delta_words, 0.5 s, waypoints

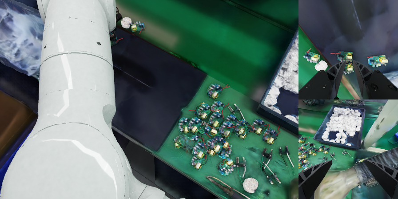R 556 576 12, 18 83 52, 94 1 -33, 89. L -168 749 565, -4 99 16, -84 5 -53, 30. Camera 805, 0 93 37, 100 0 0

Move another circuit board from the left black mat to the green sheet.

L down 35 tipaway 0 open 1
